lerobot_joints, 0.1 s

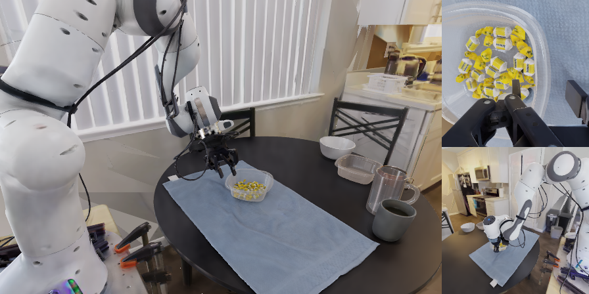R joints 18 35 8 -115 -48 145 30, 561 213 68, 22 -30 -93, -56 74 -37, 50. Camera 48 -506 579, 51 76 -41, 83 -56 0
{"j1.pos": 18.1, "j2.pos": 34.8, "j3.pos": 7.7, "j4.pos": -115.1, "j5.pos": -48.1, "j6.pos": 144.6, "j7.pos": 29.5, "grip.pos": 57}

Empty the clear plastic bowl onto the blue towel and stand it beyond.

{"j1.pos": 18.3, "j2.pos": 37.3, "j3.pos": 6.9, "j4.pos": -113.4, "j5.pos": -49.0, "j6.pos": 145.7, "j7.pos": 30.1, "grip.pos": 58}
